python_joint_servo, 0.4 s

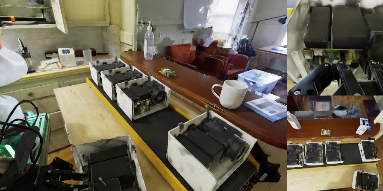R joints -40 1 -36 -162 96 121 18, 257 -314 72, 88 -4 -47, -4 -100 2, 31. Camera 313 -607 496, 32 81 -49, 94 -35 3
arm.servo_j([-0.706, 0.022, -0.637, -2.821, 1.676, 2.111, 0.310])
arm.gripper.move(0.031)

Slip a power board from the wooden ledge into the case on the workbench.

arm.servo_j([-0.744, -0.156, -0.662, -2.859, 1.483, 2.206, 0.429])
